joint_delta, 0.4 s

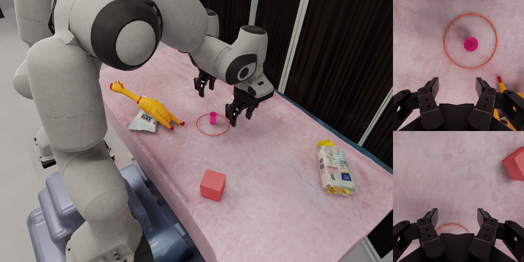R joints 1 6 8 -130 -1 136 53, 523 -167 181, 0 0 -100, -100 -3 0, 62. L joints -32 17 17 -122 -9 139 17, 552 92 136, 1 -2 -100, -95 -31 0, 58. Camera -1 -704 843, 38 60 -70, 84 -54 0

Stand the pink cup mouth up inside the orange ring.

R500500500500500500499499 L528438527458533476542501
